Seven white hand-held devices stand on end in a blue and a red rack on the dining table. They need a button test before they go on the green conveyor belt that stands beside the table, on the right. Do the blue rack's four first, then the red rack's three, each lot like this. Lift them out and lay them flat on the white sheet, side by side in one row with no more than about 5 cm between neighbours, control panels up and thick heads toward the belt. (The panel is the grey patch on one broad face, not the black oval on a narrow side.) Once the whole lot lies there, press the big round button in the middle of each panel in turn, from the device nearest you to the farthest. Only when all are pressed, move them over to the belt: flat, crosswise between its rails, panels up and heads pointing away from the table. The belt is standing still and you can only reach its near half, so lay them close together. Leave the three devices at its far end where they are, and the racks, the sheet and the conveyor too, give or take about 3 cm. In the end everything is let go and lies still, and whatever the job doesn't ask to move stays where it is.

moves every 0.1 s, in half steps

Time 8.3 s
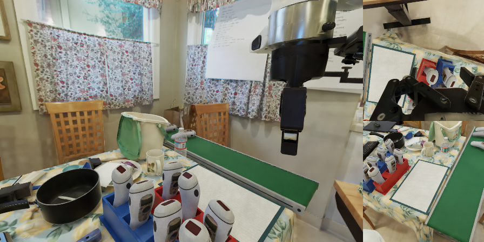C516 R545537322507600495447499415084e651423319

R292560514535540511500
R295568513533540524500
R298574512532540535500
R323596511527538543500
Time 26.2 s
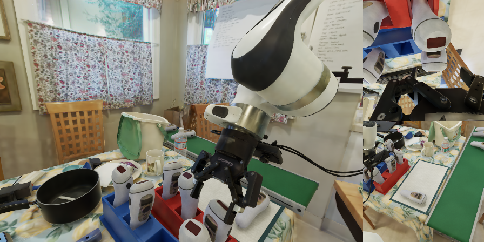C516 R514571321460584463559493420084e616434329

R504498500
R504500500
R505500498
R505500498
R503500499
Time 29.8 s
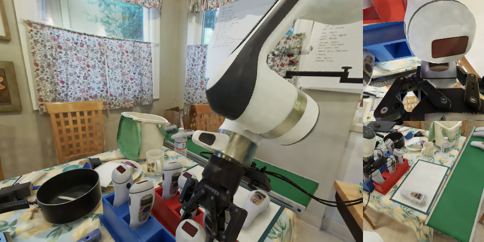C516 R506582314459582461559492420068e605442331

R504332505
R511306506493508496490
R522300505483514493490
R535328502468526483490
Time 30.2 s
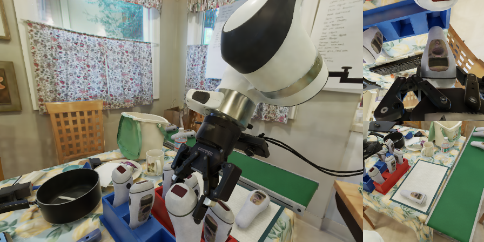C516 R502559315456580460556489418068e615434328

R546366502457534475490
R560418520442546463490
R566456537432554453490
R581478574426560448490
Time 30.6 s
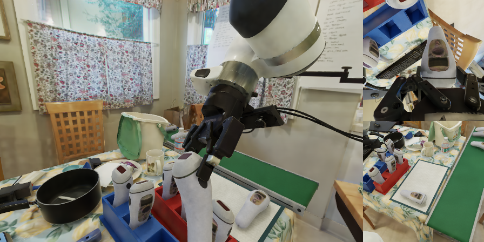C516 R505547317458575448533460415068e624430329

R590484599423564444490
R598480619422566441490
R602476625423566440490
R602474625426564439490
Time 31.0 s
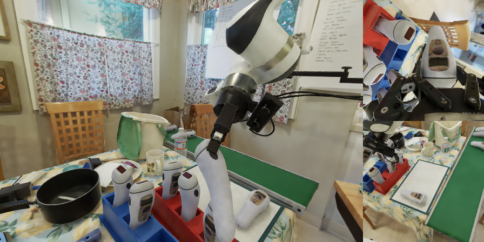C516 R517548337457565437491428431068e626430336

R603476623430562436490
R604480620431558433490
R604482620432556431490
R602494621435554430490
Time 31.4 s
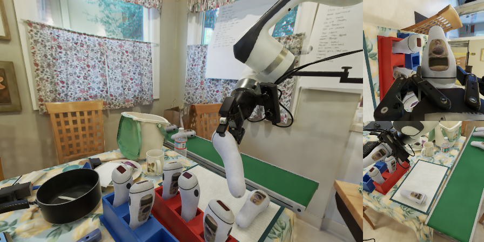C516 R530547358453557432452419466068e628431343

R600504624437554431490
R597534625439554432490
R596562627439554430490
R595594624439554432490
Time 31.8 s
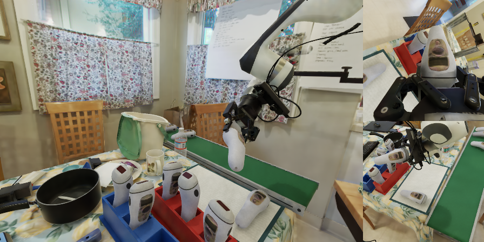C516 R542554379449554433425434505068e626436353

R594614623440552433490
R581626608441554435490
R571630593442556438490
R546626560445554445490
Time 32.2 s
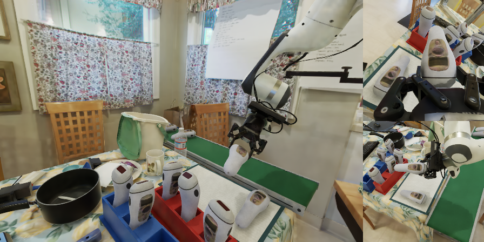C516 R555576397446554436416464541068e620448367

R524622535449554451490
R508620515457546462490
R500622504465540468490
R498612499474528477490
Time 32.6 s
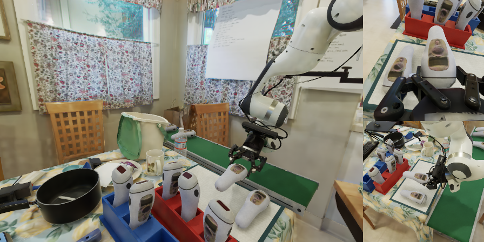C516 R557597400442555440423488563068e613461375

R496600498479520484490
R496568500484512492490
R494542503487508495490
R495510506488506498490
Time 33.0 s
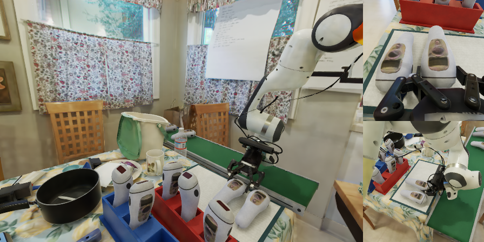C516 R557612399442556440425494566068e609471379

R495488506488506501490
R497476505488506501490
R497472505491506500490
R497474501489506499490
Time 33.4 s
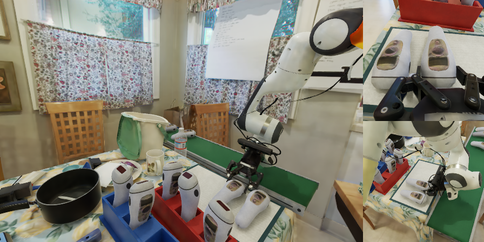C516 R557613400442556441426494567068e609473380

R499474497489506499490
R500474496489506499490
R503476495493504501490
R502478496
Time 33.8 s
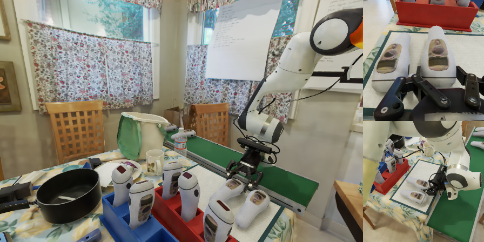C516 R557612400440554440428496569068e610473380

R503482495
R504488493
R506494489
R507498490
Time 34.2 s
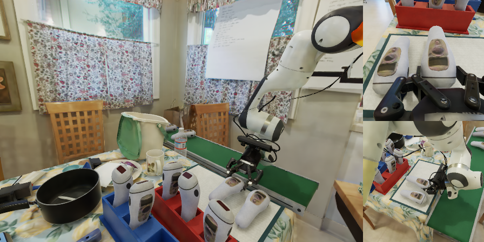C516 R556610400439553440428496570068e611472380

R506502492
R506504497
R503504499
hold
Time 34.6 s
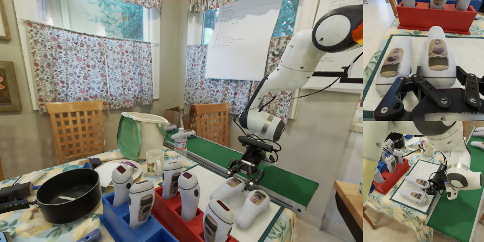C516 R557610399440553440428497569068e611471380

hold
hold
hold
R501504503
R501504503
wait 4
R502508505505498496490
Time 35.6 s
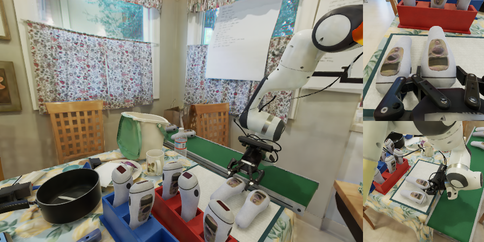C516 R557610400440553440428497569068e611471380

R504516509510498489490
R505520512512498486490
R504520509513498484490
R506512505507498486490
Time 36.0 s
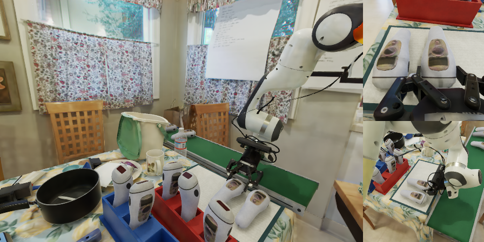C516 R557613401444560443426496568068e610471379

R507506504503500490490
R508500502499502493490
R508498502498504495490
R508498502498504495517
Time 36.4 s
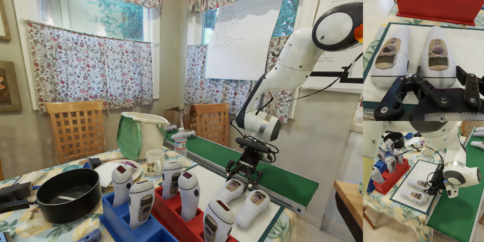C516 R557614402445562443426496567068e609471378

R508498502498504495517
R507498499498502495517
R505498498499502497511
R503502495
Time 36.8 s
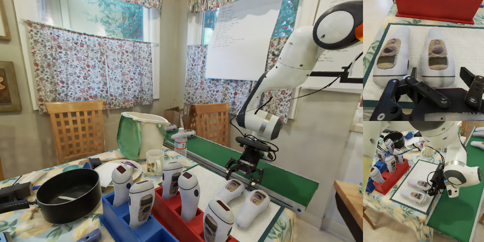C516 R558613402446563444427497568084e609470377

R503504495
R502506496
R500504500
R499504502
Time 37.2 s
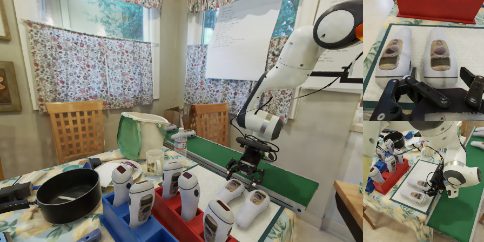C516 R558613401446563444427498568084e609469377

R498504504
R498504504
R498504504
R510490514
R524476524
R522464523
R515454515
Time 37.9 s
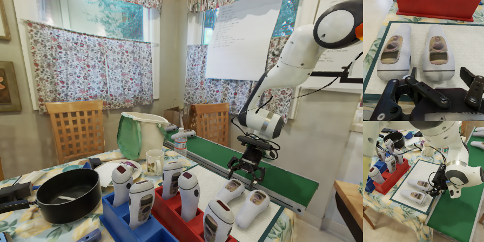C516 R561612405446564445427497568084e609468377

R508424502
R504402493
R500384487497496501500
R498376483501494503500
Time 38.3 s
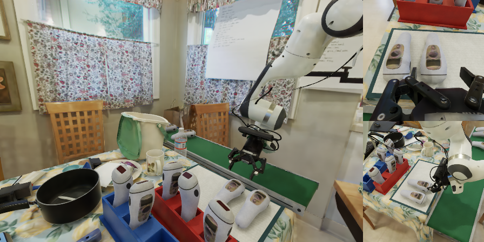C516 R561601406446564445427496568084e612461374

R490396472507486504500
R485418463513480505500
R478444452521470507500
R472464449529462509500
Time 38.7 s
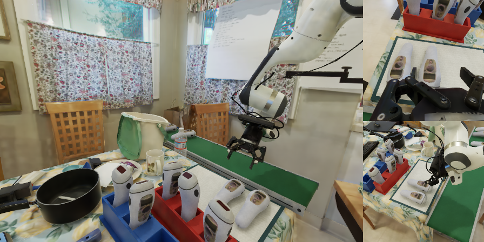C516 R557589402449566444421490560084e614452367

R465472446539450511500
R458472442546440515500
R451468438551430520500
R446464438553422523500
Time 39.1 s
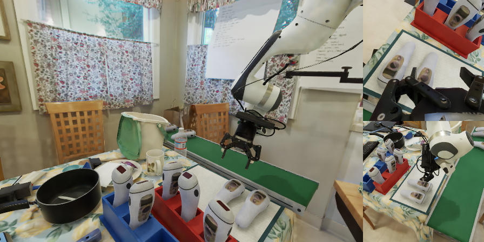C516 R549586395461575447408474531084e613447359

R446462438552416525500
R448462439551412527500
R450462440551410529500
R451464443548408529500
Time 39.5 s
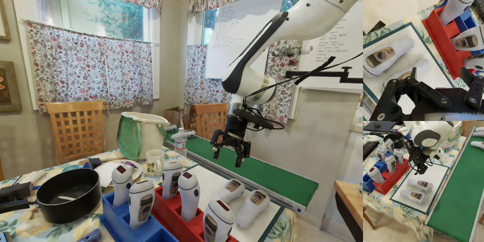C516 R540581385473584453410461482084e612442351

R451464443546406529500
R450464445544406528500
R447464445542404527500
R447466445542404527500
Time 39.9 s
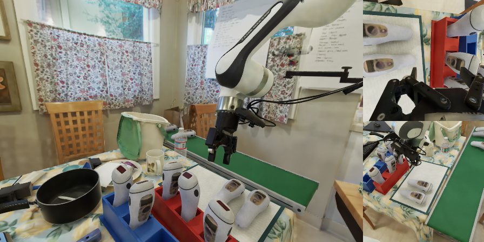C516 R531576376482591462434460436084e613439344

R447466445541402526500
R446466447541400526500
R444466448540400523500
R443464450540398523500
